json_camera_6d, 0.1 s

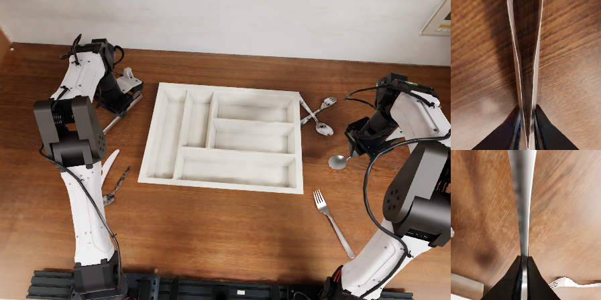R 346 9 798, -4 46 89, 43 81 -40, 6. L -322 -114 923, -3 44 90, 84 50 -22, 13. Camera 794, 2 -45 -90
{"right": {"position": [0.346, 0.009, 0.798], "rotation": [0.900, -0.370, 0.231, 0.434, 0.808, -0.398], "gripper": 0.006}, "left": {"position": [-0.322, -0.114, 0.923], "rotation": [0.547, -0.743, 0.385, 0.836, 0.500, -0.225], "gripper": 0.013}}

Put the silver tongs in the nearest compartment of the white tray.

{"right": {"position": [0.319, -0.019, 0.791], "rotation": [0.927, -0.322, 0.193, 0.374, 0.841, -0.391], "gripper": 0.000}, "left": {"position": [-0.320, -0.112, 0.925], "rotation": [0.549, -0.741, 0.387, 0.835, 0.497, -0.234], "gripper": 0.000}}
